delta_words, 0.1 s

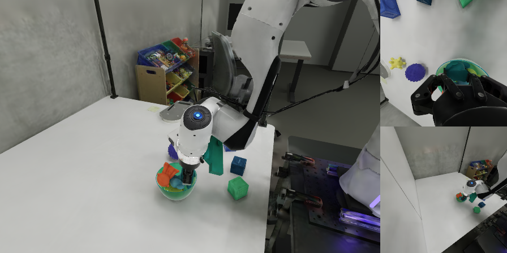R -10 559 552, -8 93 37, -9 36 -93, 49. Camera 641, 0 53 85, 100 0 0

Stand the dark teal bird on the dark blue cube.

R right 2 up 3 tipaway 0 close 40
